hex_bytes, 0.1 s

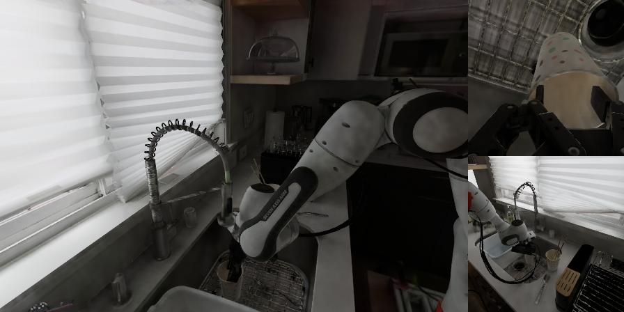R -14 637 561, -28 96 1, -2 0 -100, 51. Camera 558, 0 36 93, 100 0 0

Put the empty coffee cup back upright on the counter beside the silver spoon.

8267D9730800800800639
